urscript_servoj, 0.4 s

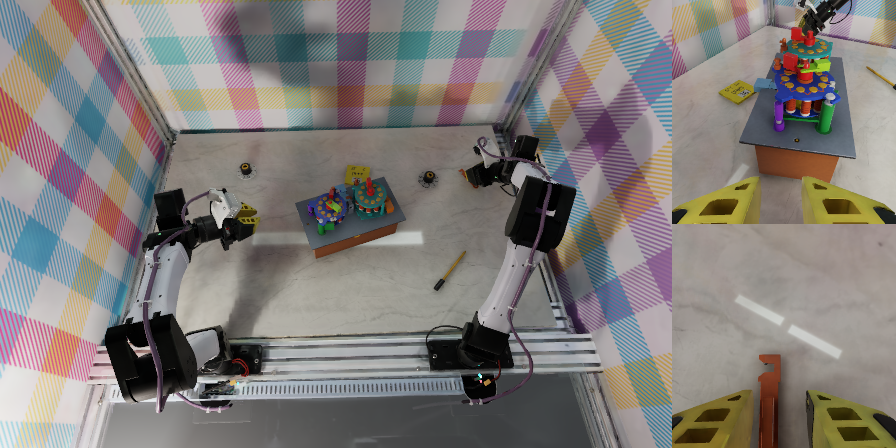R joints -21 132 95 -19 -34 -41, 543 -418 38, 63 35 -69, 50 -86 3, 27. L joints 12 67 44 -25 67 46, 288 209 212, 44 -84 -31, -88 -47 1, 20. Camera -162 21 959, 49 -1 -87, -2 -100 -1
servoj([-0.3681, 2.3012, 1.6567, -0.3324, -0.5950, -0.7216]) # right
rq_move(187) # right
servoj([0.2093, 1.1689, 0.7651, -0.4376, 1.1615, 0.8029]) # left
rq_move(205) # left

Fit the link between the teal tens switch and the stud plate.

servoj([-0.3667, 2.3173, 1.6113, -0.2991, -0.5906, -0.7133]) # right
rq_move(203) # right
rq_move(206) # left
